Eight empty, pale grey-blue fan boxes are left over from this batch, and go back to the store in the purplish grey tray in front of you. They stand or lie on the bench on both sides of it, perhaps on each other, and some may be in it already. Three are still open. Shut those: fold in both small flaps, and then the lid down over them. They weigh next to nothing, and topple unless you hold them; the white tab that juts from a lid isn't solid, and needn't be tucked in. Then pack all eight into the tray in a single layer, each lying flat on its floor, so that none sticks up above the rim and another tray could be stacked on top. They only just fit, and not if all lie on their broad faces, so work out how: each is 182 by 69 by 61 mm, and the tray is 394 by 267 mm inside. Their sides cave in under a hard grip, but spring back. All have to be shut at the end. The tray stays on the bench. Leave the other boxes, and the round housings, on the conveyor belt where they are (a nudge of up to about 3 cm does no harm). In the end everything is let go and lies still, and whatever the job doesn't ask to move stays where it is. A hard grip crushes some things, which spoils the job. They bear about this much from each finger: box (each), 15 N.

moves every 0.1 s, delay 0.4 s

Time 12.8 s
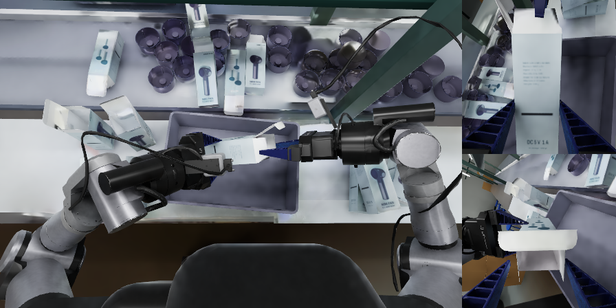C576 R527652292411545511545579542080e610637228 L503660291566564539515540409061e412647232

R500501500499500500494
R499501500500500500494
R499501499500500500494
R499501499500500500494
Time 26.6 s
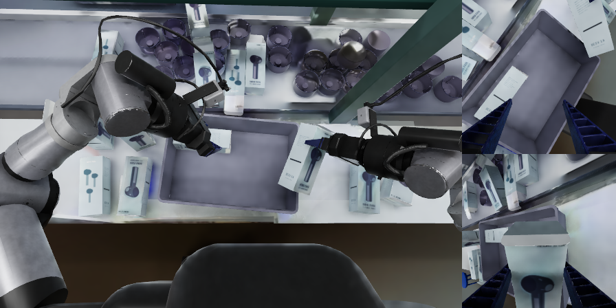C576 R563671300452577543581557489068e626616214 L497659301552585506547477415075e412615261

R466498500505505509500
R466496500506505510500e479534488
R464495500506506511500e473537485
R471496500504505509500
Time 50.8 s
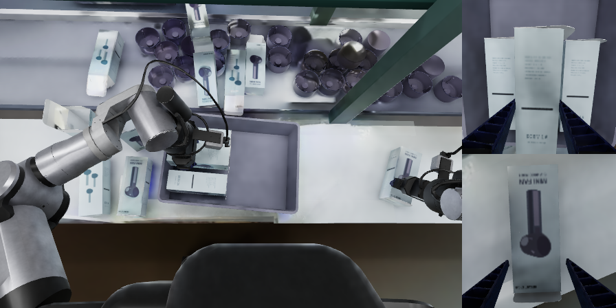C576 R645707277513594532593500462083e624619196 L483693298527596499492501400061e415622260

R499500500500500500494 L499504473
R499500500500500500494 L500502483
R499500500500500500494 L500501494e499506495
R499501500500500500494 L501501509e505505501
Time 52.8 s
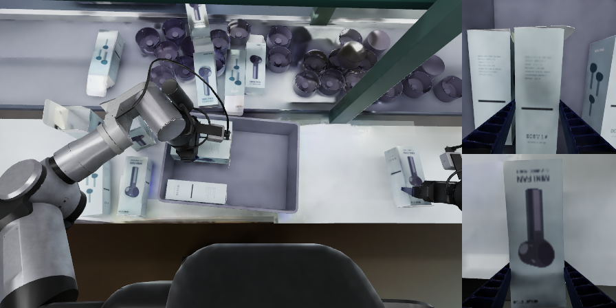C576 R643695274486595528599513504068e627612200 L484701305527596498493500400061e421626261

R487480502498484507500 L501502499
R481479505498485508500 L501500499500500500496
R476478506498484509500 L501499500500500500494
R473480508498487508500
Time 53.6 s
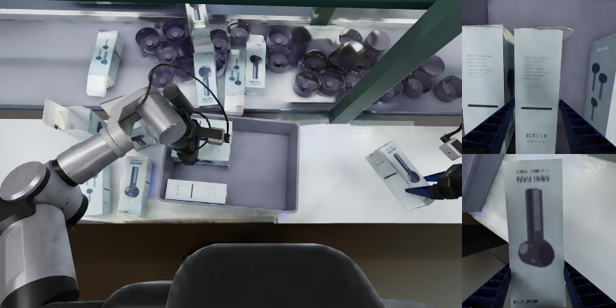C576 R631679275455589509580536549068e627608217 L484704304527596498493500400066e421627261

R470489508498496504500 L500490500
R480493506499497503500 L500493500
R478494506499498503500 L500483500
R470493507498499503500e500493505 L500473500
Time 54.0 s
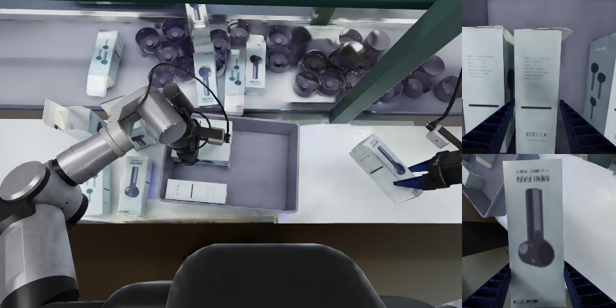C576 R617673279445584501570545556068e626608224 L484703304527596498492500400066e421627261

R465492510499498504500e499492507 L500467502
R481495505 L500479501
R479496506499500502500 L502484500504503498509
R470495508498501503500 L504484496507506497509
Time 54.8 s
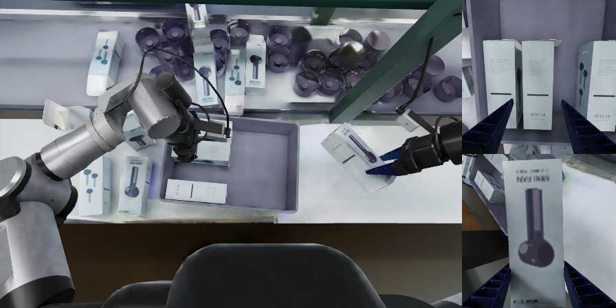C576 R595668285438579496564553556068e625606229 L485688304528596501489504401073e417621262

R466496508499501503500 L508478496509507496500
R477497506 L505486497506504498500
R477498505500501501500 L506485496506504498500e496502496
R470498507499502501500 L509480495508506497500e495501496
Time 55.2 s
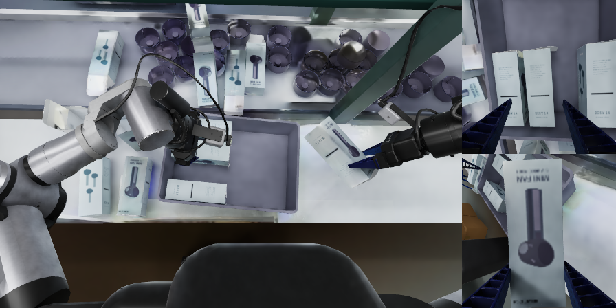C576 R584666289436576496563556554068e624606231 L487682302532594507481514403075e413620260

R465497506499501502500 L511478494508507497500
R477498504 L507485496505505498500
R477499504500500502500 L506487497506505498500
R470499506 L507486497508506497500
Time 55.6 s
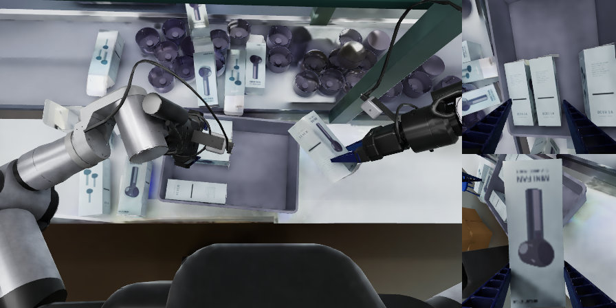C576 R572665291433575496563558552068e623608233 L490674301537592514474525407075e411618259

R465499506500501502500 L508485496509507497500
R477499504 L504490497506504499500
R477500502500500501500 L503492497506505499500
R469499504501500502500 L504491498508506498500
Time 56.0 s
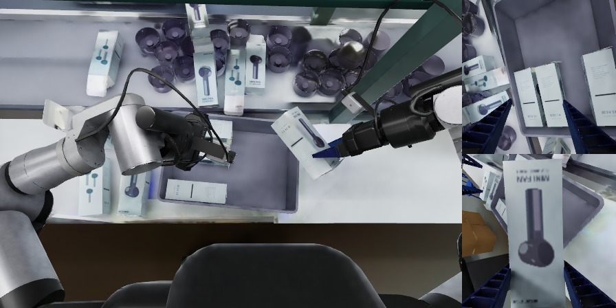C576 R560665294431573497562561550068e621611237 L493668299541589520468535412075e409617258

R464499503 L504490497508507498500
R477500502 L503493497505505499500
R476500501501498502500 L502495498506504499500
R469500501502498502500 L502494498508506498500
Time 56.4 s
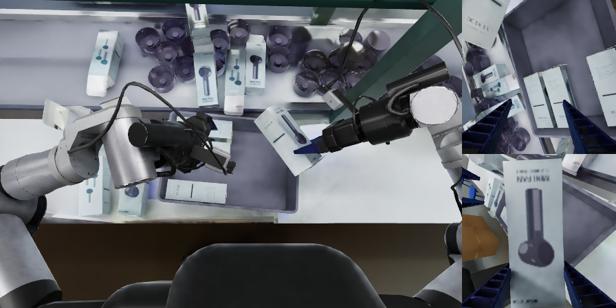C576 R549665296430571498561562549068e618614240 L495663298545585526462545419075e406617256

R464500500502498502500 L502493497508507498500
R477499500 L501495498505505499500
R480500498502497501500 L501497498505504499500
R478501498503496502500 L501496499506505499500e491490494
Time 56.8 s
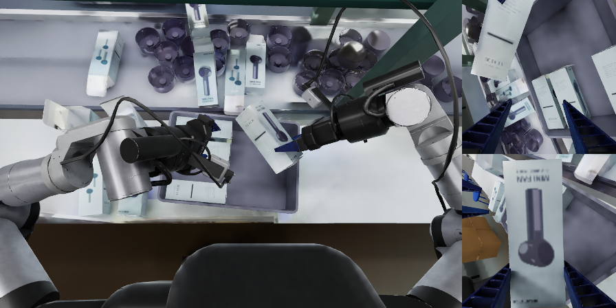C576 R537665297428569498559563551068e614617244 L497660297550581530456554428075e404616254

R478501497502496502500 L500497498505504499500e490487495
R484501499501497501500 L500498498504503499500
R487500499501497501500 L501499498503503499500
R490500499 L500499499502503500500
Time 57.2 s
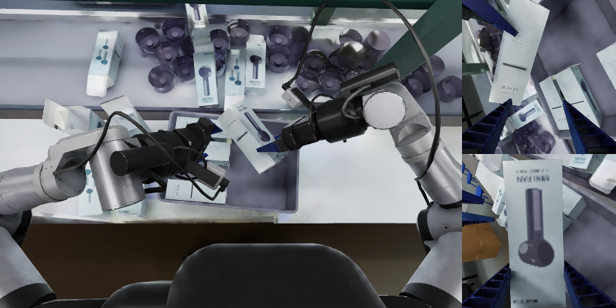C576 R526665297427568497556563555068e610619248 L497658297554577534452561437075e401616251

R492500499501499500500e494507502 Le496489499
R494500500e495506501 L500499499501501500500e496487500
R498499500 L500498498505504499500
L501496498509507498500
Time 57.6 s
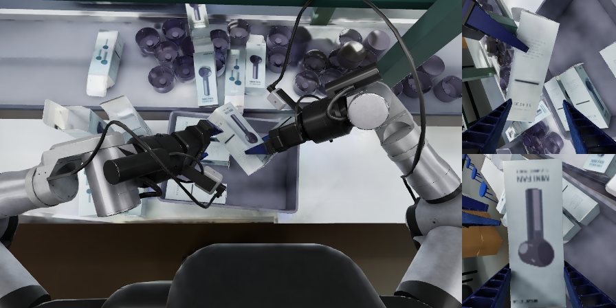C576 R519665296425566495552563558068e607622250 L498657296556575535450565443075e398613249

L500497497508507499500
L500496497509508498500e489482490
L500495498510509498500e488477488
L498498497507507500500
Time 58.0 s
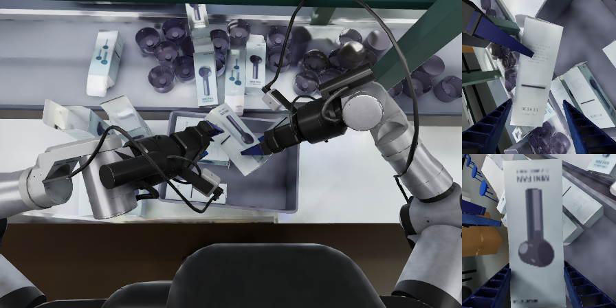C576 R517665296425566494551562559068e605623251 L498656296559572537448569450075e396609247

L500499498503503500500
hold
hold
hold
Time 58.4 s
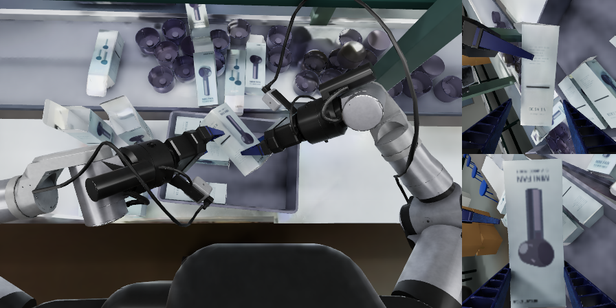C576 R517665296425566495551562559068e605623251 L498654295565565539445576466075e392604243

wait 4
L508508504
L517516509
L520520512499500500495
L519519513499499501495e519508522
L510511508500499501494e511498515
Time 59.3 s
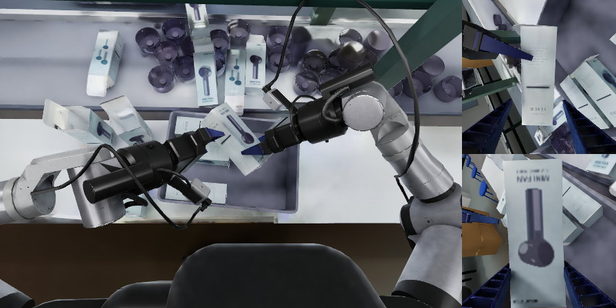C576 R517665296425566495551562559068e605623251 L498654295566565539444576468075e391603242

L503502502500501500494
L500500501500500500494
L499500502501499500494
L499500501500500500494
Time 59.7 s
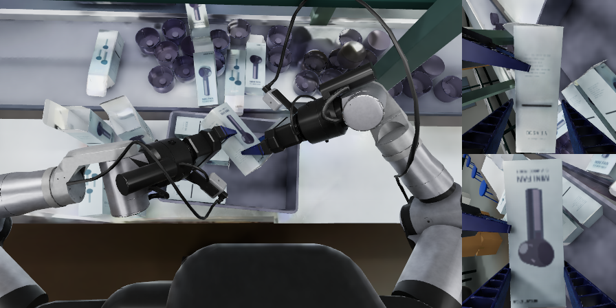C576 R517665296425566495551562559068e605623251 L506661299565565539444576467071e398611250

L500500500499500500494
L500499502500500500494
L500500501500500500495
L500500501500500500495
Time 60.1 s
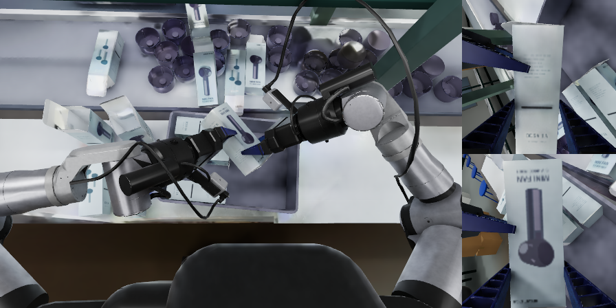C576 R517665296425566495551562559068e605623251 L507662299566565538444576468062e399611251

L500500501500500500507
R500500500500500500518
R500500500500500500518
R500500500500500500511
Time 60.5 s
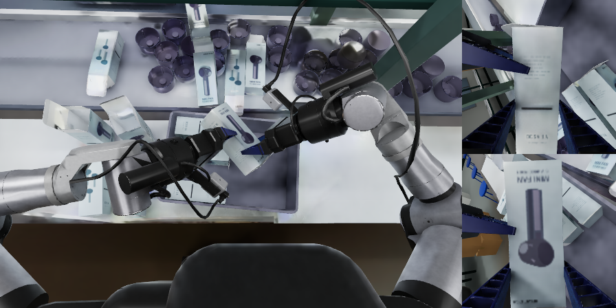C576 R517665296425566495551562559068e606623251 L507662299566565538444576467061e399610251

hold
hold
hold
hold
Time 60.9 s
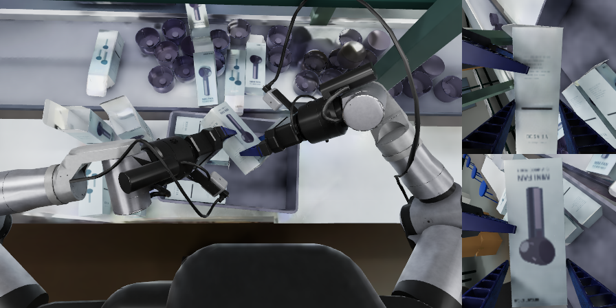C576 R517665296425566495551562559084e606623251 L507662300566565538444576467061e399610251

R511490501
R522480502
R524477504
R525479505506504498500 L497508494496494501500e503495505
R528480507511508497500 L494517487492488503500e506502507
R518487503508506498500 L496514488495492503500
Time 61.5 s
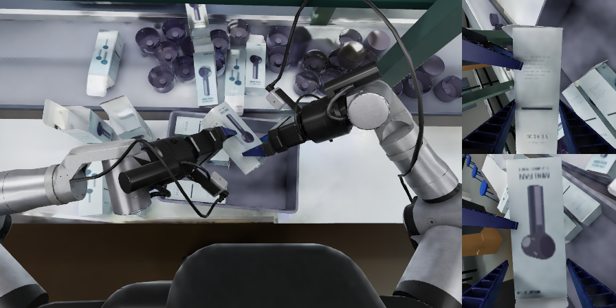C576 R520663296426567494551562559086e607621249 L507662300566565538444576467061e399610251

R518488503508507497500 L498512489494492502500
R525484507511509495500 L494517488490488503500
R528482509512510494500 L496515487489487503500
R527484510512510493500 L496513489489487504500
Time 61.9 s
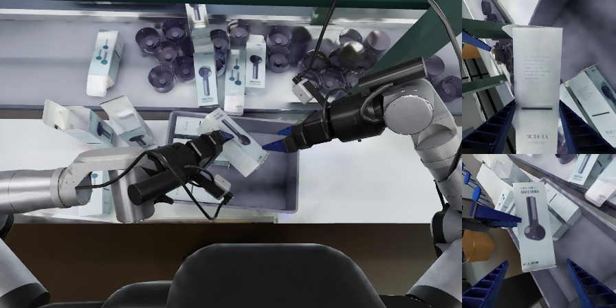C576 R531654298427569506557556560086e615615243 L505666297560569540446572457061e400611253

R527487511511510493500 L496510491489487504500
R526488511511511493500e510486478 L496508494489487503500
R527491511511511493500e508488478 L495506496488488503500
R526493511511511493500 L494505497488488504500
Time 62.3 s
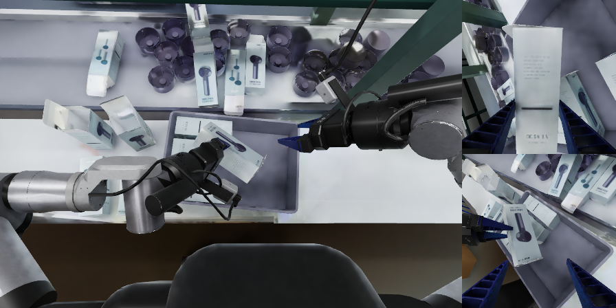C576 R541648301435572526569542559086e623607234 L503672292550577539452562438061e405615255

R528497512510512493500 L493502500488488504500
R528498511510511493500 L492501501487488503500
R531501510509511493500 L488500503487488503500
R532503508509511494500 L486500503487489503500
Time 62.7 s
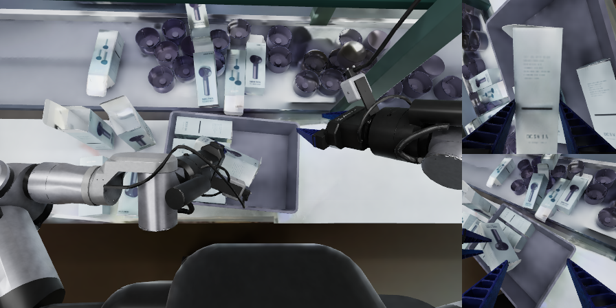C576 R553643307449572548582524551086e627600224 L501676288538587532462547420061e411617260

R519503504506506497500 L491499504493493501500
R517504501505506498500 L489500503493494501500
R525503504507508497500 L484502500490494501500
R523505502506507498500 L483502504491493501500
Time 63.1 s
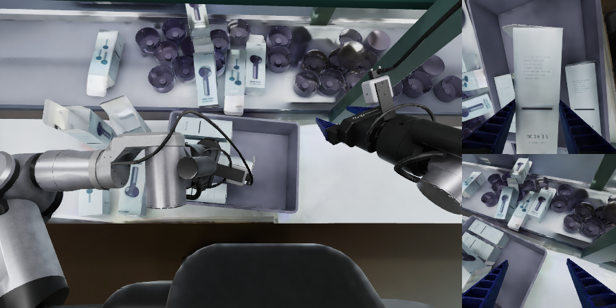C576 R567643312467568566592508538086e629597216 L497677287529594519475527407061e415615263

R513503501503504500500 L490501502495496501500
R503501499 L489503501496497501500
L486504500495497501500
L485504501496496501500
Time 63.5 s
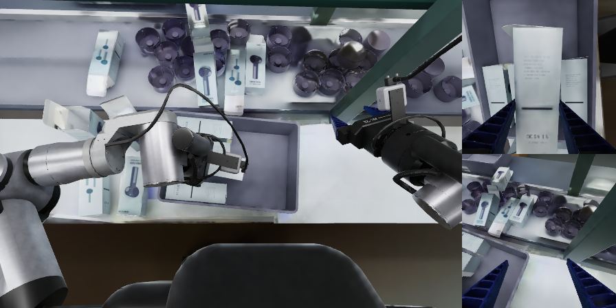C576 R577645313478563575596500528086e629602210 L493677288527596509482514403061e414614263

L488503500496497500500
L490502500497498500500
L492502501498498500500
L493502500498498500500e498505496
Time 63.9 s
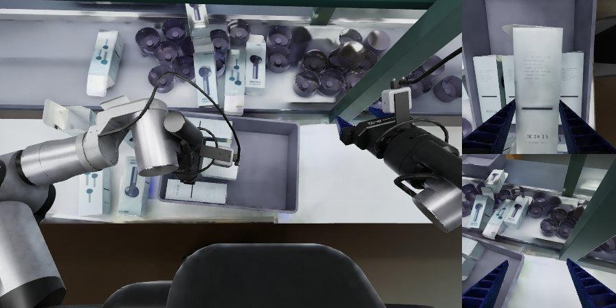C576 R579645313480562576597500526086e629604208 L488678288526597504487507401061e412613262

L493502501498498500500
L494502500498498500500
L494502500497498500500
L495501500
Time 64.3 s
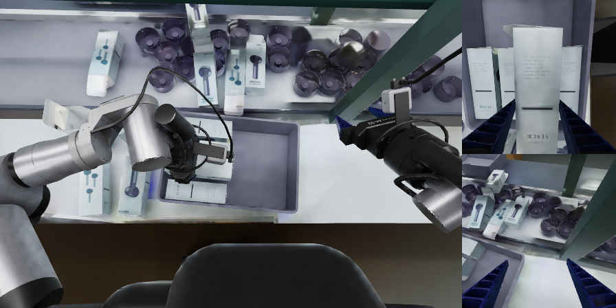C576 R579645313479562576597500526086e629604208 L485679287526597500489503401061e410613261

L496500501
L497500500
L498501500
L498501500
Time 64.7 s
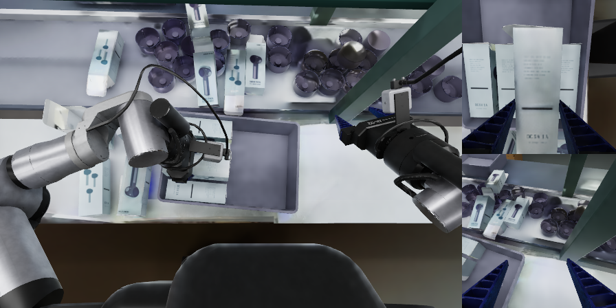C576 R579645313479562576597500526086e629604208 L483680287526596498491500400061e410615260

L498500500
hold
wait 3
L500515500
L501530501
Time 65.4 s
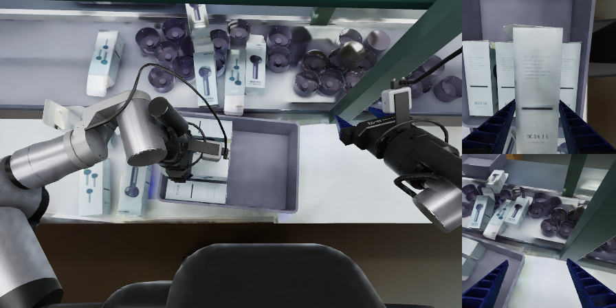C576 R579645313479562576597500526086e629604208 L482680287526596498491500400061e409614259

L502530498
L501530499
L502534500
L501530498
L502517508
L503509519
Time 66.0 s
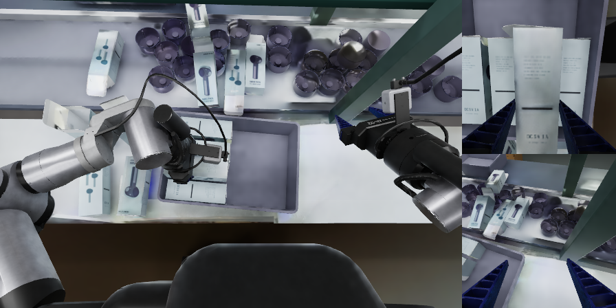C576 R579645313479562576597500526086e629604208 L482690288526597498492500400061e410619258

L503504514
L501502504
L501500495
L501500489
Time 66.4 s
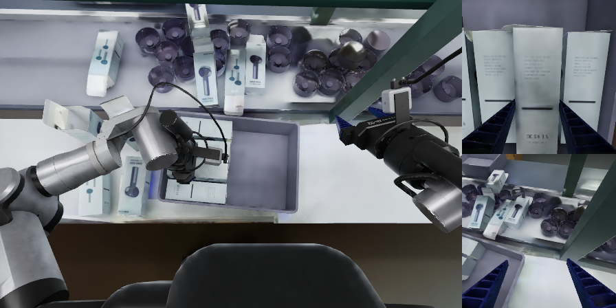C576 R579645313479562576597500526086e629604208 L482699289526597497491500400061e412624257

L500505491
L501509496
L501508499
L502505499
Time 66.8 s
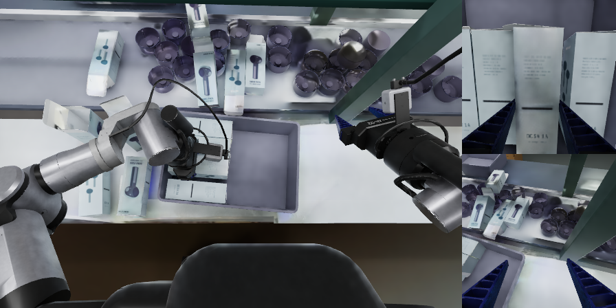C576 R579645313479562576597500526086e629604208 L483700291526597498492500400061e413624258

L501502500500501500514
Le501505498
L502500500500501500496e501505498
L502500499500500499494
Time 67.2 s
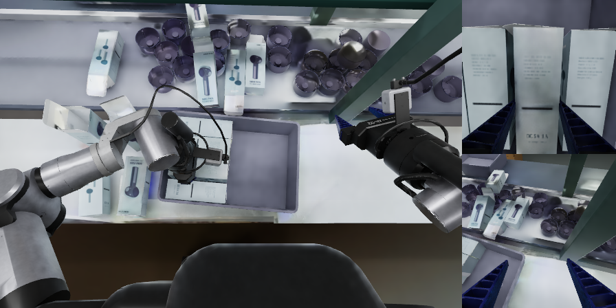C576 R579645313479562576597500526086e629604208 L482703290526597498492500400061e412625257

hold
L500499499
L501493499
L500487500
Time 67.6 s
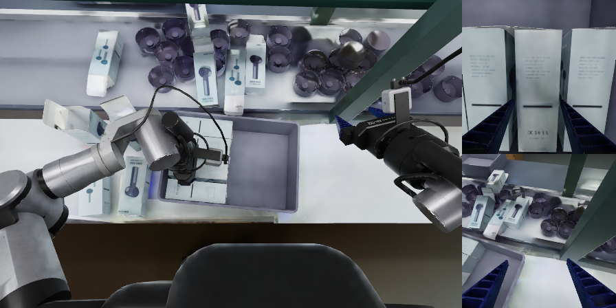C576 R579645313479562576597500526086e629604208 L483703290526597497491500400067e413626256

L500469502
L500454501
L500470504501493500536
L499493504500485500536
